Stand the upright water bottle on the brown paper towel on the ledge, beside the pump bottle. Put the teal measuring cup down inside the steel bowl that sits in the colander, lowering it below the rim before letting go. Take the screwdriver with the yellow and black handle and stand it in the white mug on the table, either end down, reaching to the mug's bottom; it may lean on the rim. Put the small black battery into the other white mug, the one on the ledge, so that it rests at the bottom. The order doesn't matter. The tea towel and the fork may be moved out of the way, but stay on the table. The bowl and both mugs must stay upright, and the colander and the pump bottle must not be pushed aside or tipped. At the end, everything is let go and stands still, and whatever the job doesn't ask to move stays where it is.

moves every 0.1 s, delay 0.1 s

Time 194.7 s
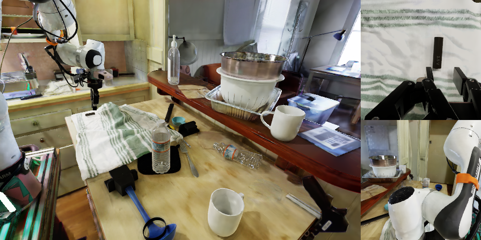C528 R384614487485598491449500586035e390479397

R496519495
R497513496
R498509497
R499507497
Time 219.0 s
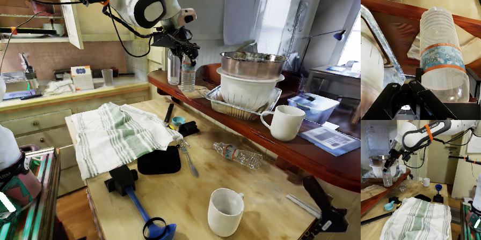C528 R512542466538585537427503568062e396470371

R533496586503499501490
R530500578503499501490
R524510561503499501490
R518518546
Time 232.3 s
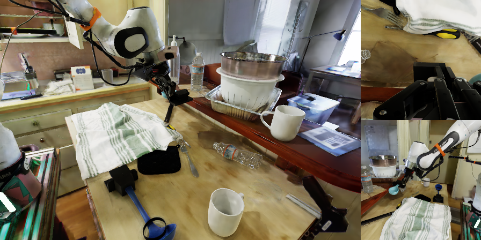C528 R492572439531593520439503579011e385466364

R495406488501497490490
R505409489501498490490
R522415489501499491490
R537419489501500492490
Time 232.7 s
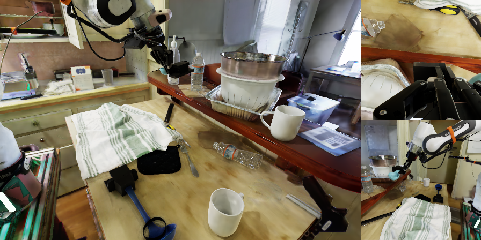C528 R492543437542588523438509578011e370465357

R553428489501501493490
R565436490500502495490
R576447493499503496490
R585455496498503498490
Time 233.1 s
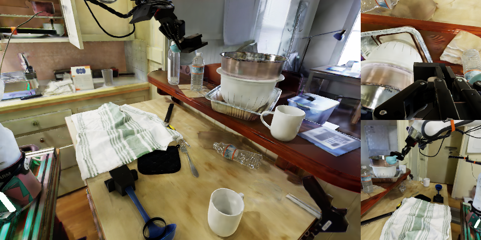C528 R505520434550583526440512579011e371465356

R593466498497503499490
R598473498496503500490
R602482498495502501490
R604488498494502501490
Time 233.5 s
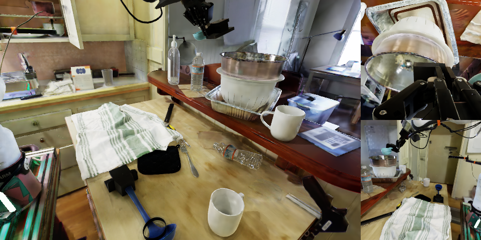C528 R528508432553581524442513580011e388467362

R602498499493502502490
R598506500492502502490
R579522502492502503490
R562534504492501503490
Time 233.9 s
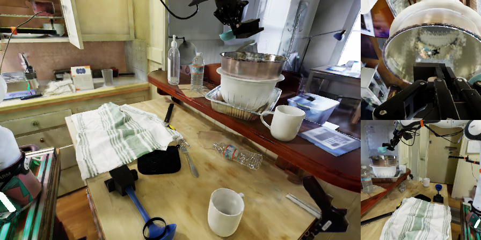C528 R553509430551584520443515581011e411476370

R543548504492501505490
R529557504492502507490
R521556502492502507490
R516552500492502506490
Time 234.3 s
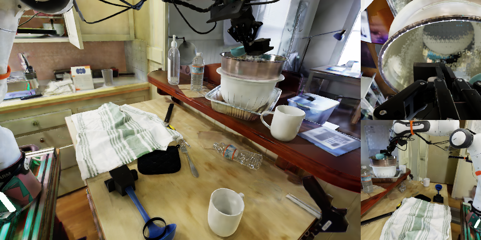C528 R565524432545588517442514580011e426488376

R513543499493502504490
R510536499494502502490
R508528498494502501490
R507523498495502500490
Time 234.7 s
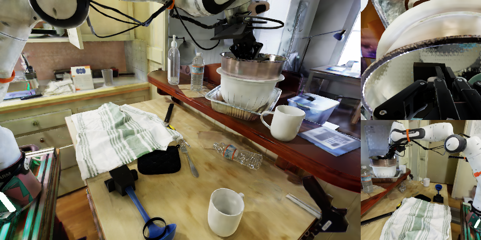C528 R568539433539591515441513580011e431494378

R508518498495502499490
R508515498495502498490
R508513498496502497490
R508512498496502497490
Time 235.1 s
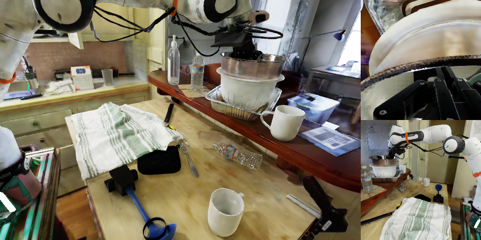C528 R568545434538592514441512579011e433496379

R506511498496502497490
R505510497496502498490
R504509497495502498490
R503508496495502498490
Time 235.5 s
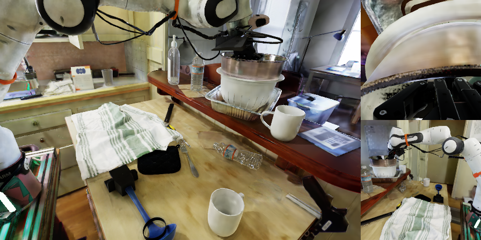C528 R569547434538591514441512579011e433497379

R503506496496502498490
R503504497496502497490
R503503497496502497490
R502503496496502498490
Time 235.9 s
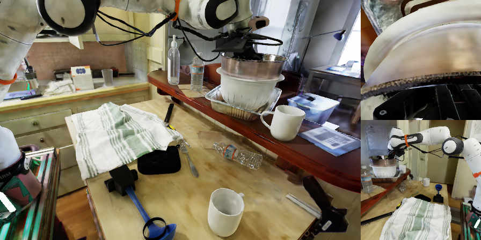C528 R570548434538591514441513579011e434497379

R502503496496502498490
R501503497496502498490
R501502499497502499490
hold
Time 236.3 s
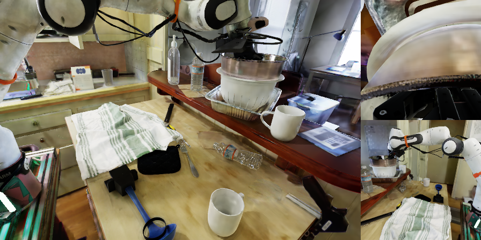C528 R570549433540591511442516580011e434497380

hold
hold
hold
hold
